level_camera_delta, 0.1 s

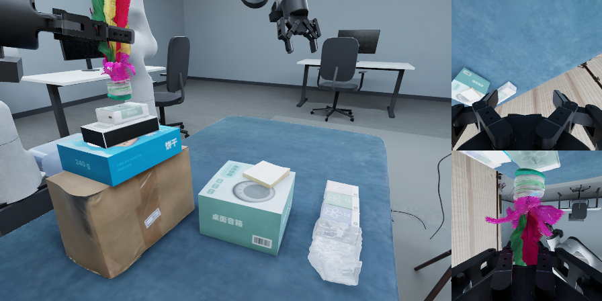R -170 0 451, 83 15 53, -54 0 84, 23. L 240 40 864, 18 90 -40, 92 0 40, 85. Camera 373, 0 41 91, 100 -1 0

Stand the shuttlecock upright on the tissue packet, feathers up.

R500515505500500500500 L500500500500500500499
